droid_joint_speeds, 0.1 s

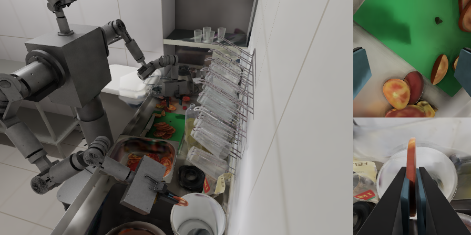R joints 136 -74 66 86 14 -67 -149, 619 -445 262, 84 7 -53, -3 -98 -17, 4. L joints -115 -82 126 -104 -32 108 0, 410 281 102, 4 -23 -97, -73 -67 13, 82. Camera 726 -793 888, -21 75 -63, 96 27 0

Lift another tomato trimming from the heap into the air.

[0.00, 0.00, 0.00, 0.00, 0.00, 0.00, 0.00, 1.00, 0.44, 0.01, -0.40, -0.01, 0.51, 0.35, -0.46, 0.00]
